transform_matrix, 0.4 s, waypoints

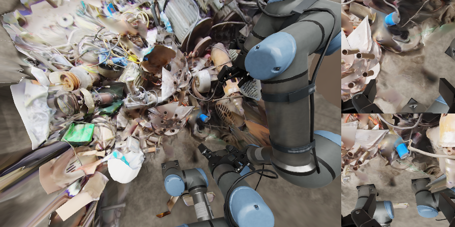R 490 -115 437, -45 6 -89, -14 -99 0, 88. L 206 21 379, 15 -16 -98, -80 -60 -3, 88. Camera 385 222 913, 7 -10 -99, -18 -98 9
right matrix: 0.881 -0.141 -0.452 0.490 -0.127 -0.990 0.062 -0.115 -0.456 0.003 -0.890 0.437; gripper: 0.088
left matrix: 0.577 -0.803 0.152 0.206 -0.788 -0.596 -0.157 0.021 0.217 -0.029 -0.976 0.379; gripper: 0.088

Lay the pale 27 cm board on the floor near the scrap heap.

right matrix: 0.880 -0.142 -0.453 0.490 -0.128 -0.990 0.062 -0.115 -0.457 0.003 -0.890 0.436
left matrix: 0.099 -0.995 0.012 0.065 -0.994 -0.100 -0.043 0.000 0.044 -0.008 -0.999 0.346
